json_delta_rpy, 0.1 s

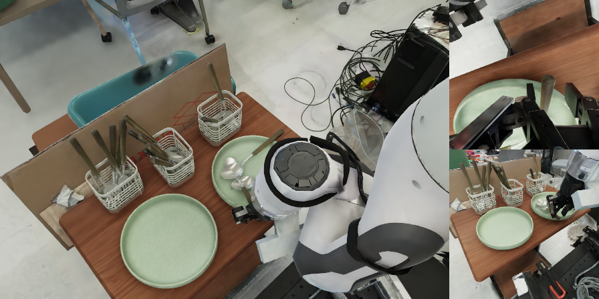R 444 -16 68, 22 -9 -97, 33 94 -1, 40. Camera 236 252 822, 42 -35 -84, -64 -77 0

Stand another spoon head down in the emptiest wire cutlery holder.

{"arm": {"position": {"x": 0.1, "y": 0.3, "z": -2.5}}}
